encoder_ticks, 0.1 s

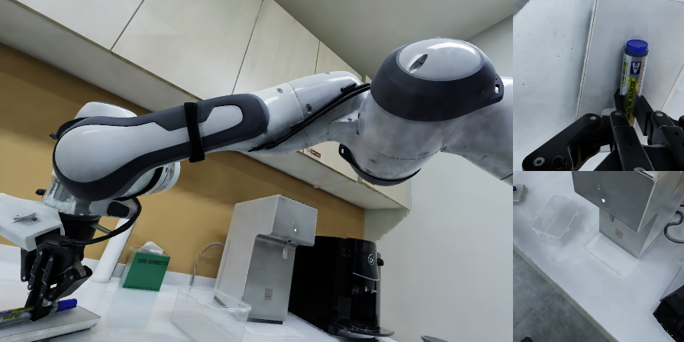R joints 38 50 11 -69 -29 126 101, 599 534 39, 30 -6 -95, 64 76 16, 18. Camera 91 464 194, 83 -42 36, -51 -83 22
2484,2613,2169,1257,1719,3483,3197,18

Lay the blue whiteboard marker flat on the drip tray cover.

2481,2616,2172,1259,1725,3483,3192,35
